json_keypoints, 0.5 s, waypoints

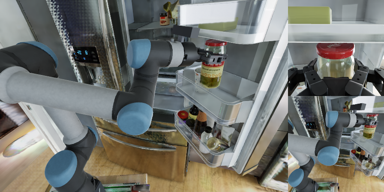R 366 -510 801, 65 -73 -20, -75 -66 1, 69. Camera -167 -458 968, 77 33 -54, 34 -94 -9
{"arm": {"points": [288.1, -421.4, 825.6, 399.1, -480.2, 800.8, 332.4, -539.0, 801.4]}}

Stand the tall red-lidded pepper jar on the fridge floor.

{"arm": {"points": [244.1, -317.7, 808.2, 339.8, -389.5, 782.1, 303.2, -421.9, 782.3]}}
